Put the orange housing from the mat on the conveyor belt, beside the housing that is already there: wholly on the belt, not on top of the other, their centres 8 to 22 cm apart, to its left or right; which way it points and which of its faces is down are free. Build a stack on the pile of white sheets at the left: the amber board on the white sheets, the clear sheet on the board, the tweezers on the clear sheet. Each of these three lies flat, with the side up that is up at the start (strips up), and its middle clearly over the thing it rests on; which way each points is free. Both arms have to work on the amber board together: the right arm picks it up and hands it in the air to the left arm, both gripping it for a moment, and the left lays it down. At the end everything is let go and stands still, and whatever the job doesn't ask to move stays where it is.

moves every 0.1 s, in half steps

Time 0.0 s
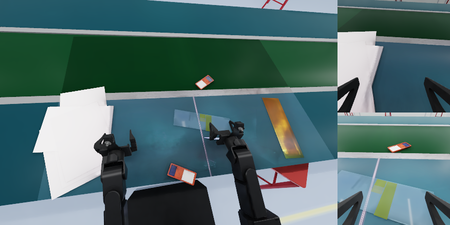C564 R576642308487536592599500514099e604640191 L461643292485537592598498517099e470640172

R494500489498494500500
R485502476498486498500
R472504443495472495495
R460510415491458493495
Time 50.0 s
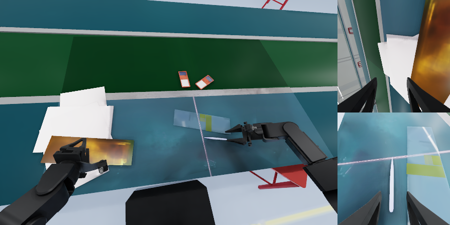C564 R586652294419559504504500600040e654594233 L438628277498560580500580440045e408598169

L510492501
L510492501
L510492501
L508494503
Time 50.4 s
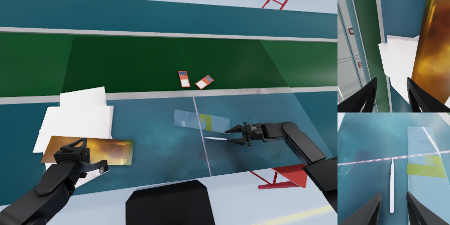C564 R585652294419559503504500600040e654594233 L439627277499559581500581441045e408598169

L506498503
L504500501
hold
hold
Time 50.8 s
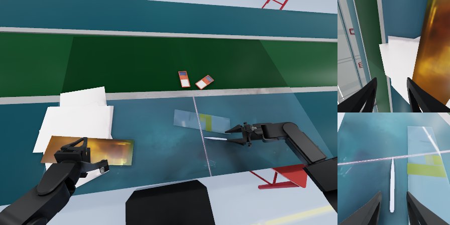C564 R586652294419559503504500600040e654594233 L439627277499559581500581441045e409599169

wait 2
L504502503501500496500e502504502
L512506514503496490500e507514509
L522512532507490479500e517528521
L531520547509484469500e526544532
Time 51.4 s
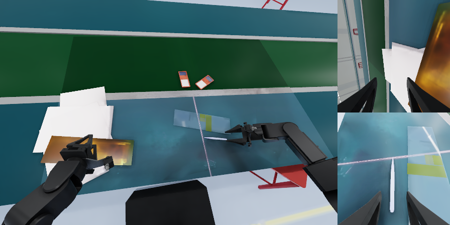C564 R586652294419559503504500600040e654594233 L445626281503554584511583446045e411603172

L532530559508478463500e536554544
L544538569506476456500e544560555
L553542577505472450500e553562566
L565548582500470447500e561562578
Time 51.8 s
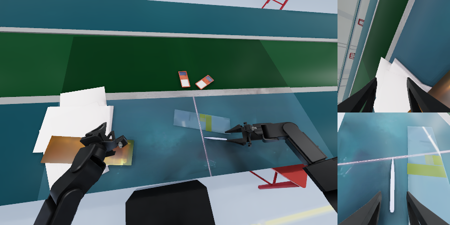C564 R586652294419559503504500600040e654594233 L456631296505546588549576457045e421614183

L574554586496468447500e570558587
L588554586492468446500e579550597
L603560580483470449500e584542601
L614558574479472452500e588530604
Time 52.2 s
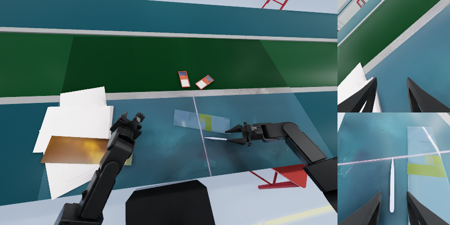C564 R585652294419559503504500600040e654594233 L476639312503550586583546470045e437624202

L626554565476474456500e592518605
L630550554473478464500e592508601
L629546541470482469500e589498594
L623538530471484476500e584488585
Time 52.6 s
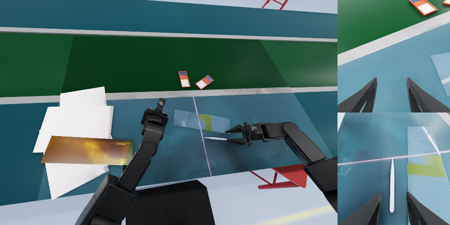C564 R585652294419559503504500600040e654594233 L503646322507564577597515480045e455625222

L610530518474486482500e576484574
L596526510476490486500e566480560
L576520503479492491500e555482549
L550514503484492496500e539484536
